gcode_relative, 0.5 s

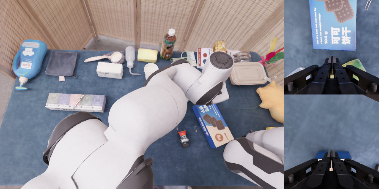R 354 -372 80, 3 2 -100, -46 89 1, 1. L 577 -258 75, 4 -19 -98, -39 90 -19, 1. Camera 261 20 819, 36 2 -93, 11 -99 2

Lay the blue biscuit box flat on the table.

T1 G91 G1 X3.3 Y1.3 Z-29.9 A0.0 B0.0 C0.0 S0.0
T2 G91 G1 X-0.7 Y-0.4 Z-17.4 A-0.3 B0.3 C-0.5 S0.2
